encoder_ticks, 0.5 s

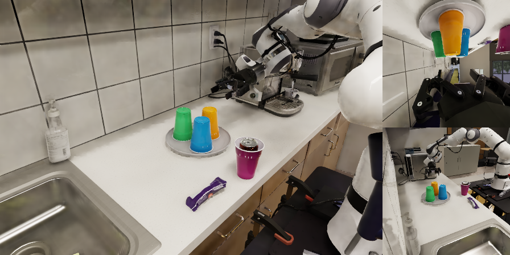R joints -53 56 15 -74 47 84 -134, 591 -229 307, 21 93 -29, -97 23 2, 86. Camera 5 545 654, 61 -65 -46, -73 -69 0
1442,2685,2222,1202,2585,3005,520,86

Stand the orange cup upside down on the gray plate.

1434,2671,2231,1180,2591,3022,510,87
